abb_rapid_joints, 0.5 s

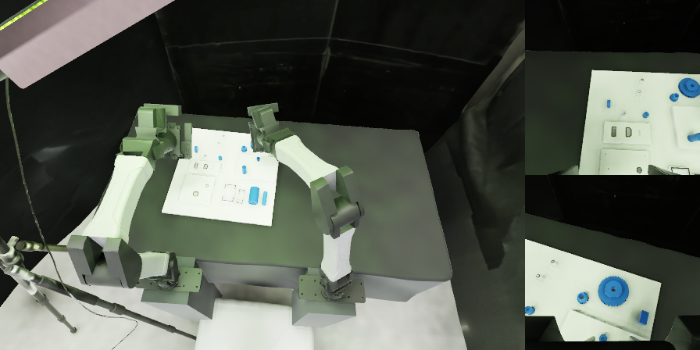R joints 31 110 87 -21 10 11, 442 -11 119, 70 21 -68, 28 -96 -1, 36. L joints -1 73 70 -41 1 0, 336 244 206, 72 -2 -69, -2 -100 1, 74. Camera -170 -43 932, 52 3 -86, 6 -100 1
T_ROB_R: MoveAbsJ [31.0,109.6,87.0,-21.4,10.3,10.6], vmax, fine, tool0;
T_ROB_R: g_MoveTo 36.4;
T_ROB_L: MoveAbsJ [-0.5,73.1,70.2,-41.1,0.8,0.0], vmax, fine, tool0;
T_ROB_L: g_MoveTo 74.0;

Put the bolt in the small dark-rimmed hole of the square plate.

T_ROB_R: MoveAbsJ [32.1,114.1,87.4,-20.8,10.5,11.3], vmax, fine, tool0;
T_ROB_R: g_MoveTo 36.0;
